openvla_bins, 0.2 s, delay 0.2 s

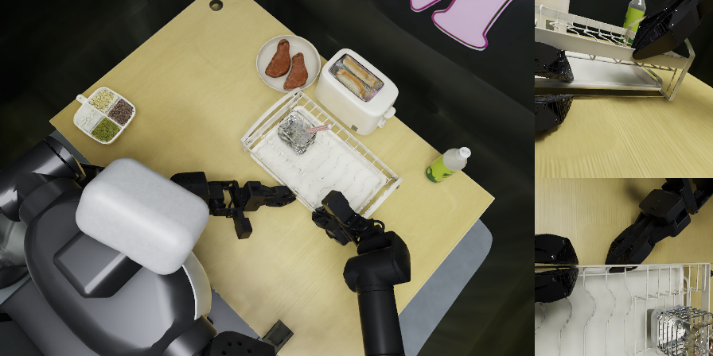R 140 99 1157, -40 -17 90, 70 -69 18, 3. L 80 56 1235, 90 2 43, -35 60 71, 17. Camera 1228, 0 -27 -96

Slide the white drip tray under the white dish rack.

128 128 128 128 128 129 65 120 127 124 128 127 128 40
